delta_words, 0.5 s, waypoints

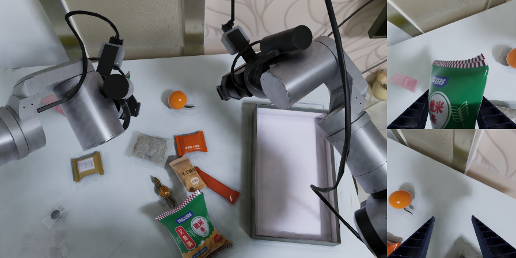R 86 703 450, -35 79 51, 82 -1 57, 66. L -177 693 387, -7 85 53, 97 17 -15, 63. Camera 768, 0 91 42, 100 0 0

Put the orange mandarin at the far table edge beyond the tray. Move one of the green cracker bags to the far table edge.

R right 0 tipaway 0 L left 15 down 34 away 86 tipaway 5 cw 13 tipleft 1 close 1
